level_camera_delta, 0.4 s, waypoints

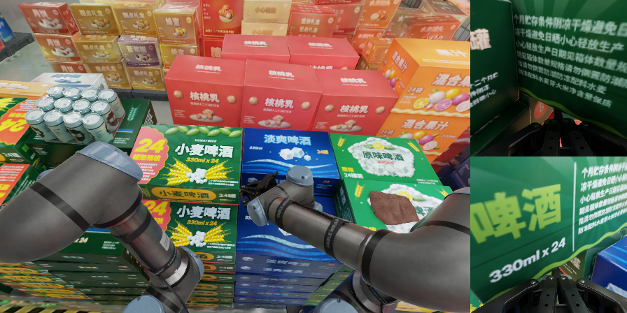R 29 774 534, -76 35 54, 58 1 81, 0. L -363 776 566, 83 34 44, 47 0 -88, 1. Camera 1857, 2 74 67, 100 -2 0

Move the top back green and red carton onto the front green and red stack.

R500497509500500500499 L501499510499500499501
